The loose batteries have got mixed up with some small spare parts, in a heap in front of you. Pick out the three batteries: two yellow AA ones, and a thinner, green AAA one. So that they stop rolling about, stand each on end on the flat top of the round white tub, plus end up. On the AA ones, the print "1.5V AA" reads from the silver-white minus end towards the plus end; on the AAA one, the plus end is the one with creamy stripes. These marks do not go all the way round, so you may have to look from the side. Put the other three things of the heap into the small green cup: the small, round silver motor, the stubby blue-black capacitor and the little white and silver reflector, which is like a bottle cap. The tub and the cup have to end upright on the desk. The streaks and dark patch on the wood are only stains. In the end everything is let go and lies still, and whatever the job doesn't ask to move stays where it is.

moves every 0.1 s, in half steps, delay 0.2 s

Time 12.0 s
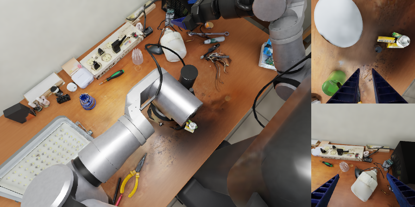C570 R521620376431556545556502583104e606618313 L511663290503600507591500460027e470584239

L525518507496500504500
L521514505
L517512503497500500500
L511512503
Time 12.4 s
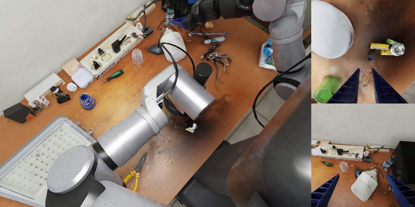C570 R521620376431556545556502583104e606618313 L518667292501600503591500459027e475587245

L510512502497500500500
L510512502
L508512503499500501500
L510512502e508498517
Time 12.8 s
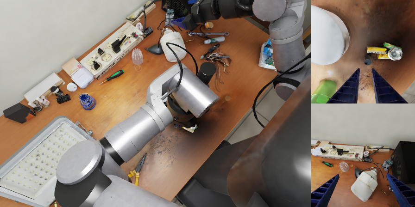C570 R521620376431556545556502583104e606618313 L520669293501600501591500459027e477589248

L508508500499500501500e506496516
L503502503
hold
hold
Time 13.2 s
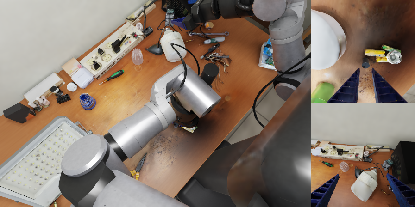C570 R521620376431556545556502583104e606618313 L521671293500600501591500459027e478589250

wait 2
L501510499
L500518497
L500528497
L500532500
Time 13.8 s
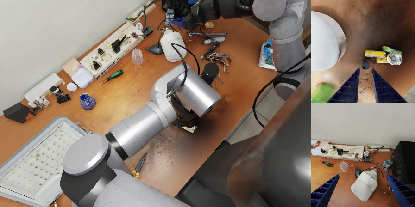C570 R521620376431556545556502583104e606618313 L521672293500600500591500459027e479589250

L500526497
L500516497
L501506499500500500494
L501502501500500500494
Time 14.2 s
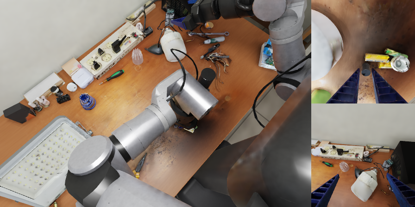C570 R521620376431556545556502583104e606618313 L521677293500600500591500459027e480591249

L501502501500500500488
L500502500500500500488
L500500500500500500490
L500500500500500500491
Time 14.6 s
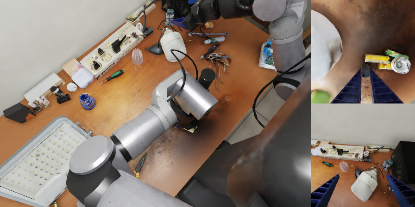C570 R521620376431556545556502583104e606618313 L521678293500600500591500459017e480591250

L500500500500500500494
L500500500500500500494
L499490499500498500504
L497478497
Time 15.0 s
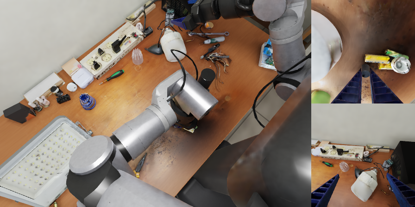C570 R521620376431556545556502583104e606618313 L521678293500600500591500459017e480591250

L482456495496488501500
L471440492494478503500
L451438488493470504500
L440442482491464502500
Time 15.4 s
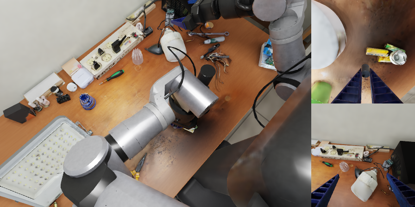C570 R521620376431556545556502583104e606618313 L520673291500600498593499463017e478590249

L431456482491464502500
L434468479493468501500
L448480482493476501500e474462483
L447490481492474500500e475462485
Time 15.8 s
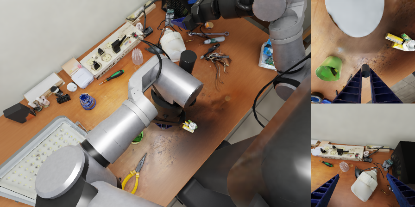C570 R521620376431556545556502583104e606618313 L507662287499600491599500489017e472583245

L438494481493472501500
L441496481493474501500
L457502486494480500500
L462506489494482500500
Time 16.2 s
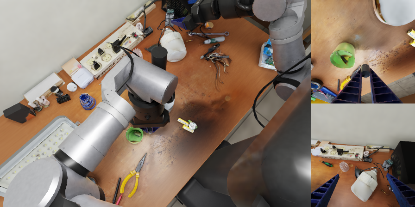C570 R521620376431556545556502583104e606618313 L496659283501599485600500508017e467577240

L468508489496484498500
L476506492497488500500e492484494
L479504492497490500500e493484498
L482502495497492500500
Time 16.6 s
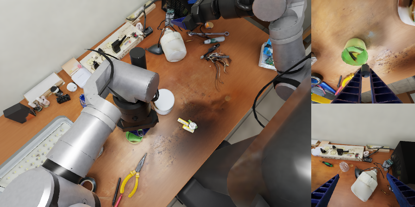C570 R521620376431556545556502583104e606618313 L489661280504598482598500519017e466576237

L485504495497492500500
L487506495499494499500
L487506495499494499500
L487506495500494500500
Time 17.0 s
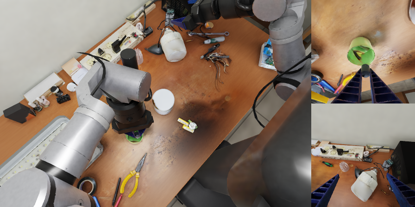C570 R521620376431556545556502583104e606618313 L486662279505598480597500524017e465574237

L493504498
L496502498
hold
hold
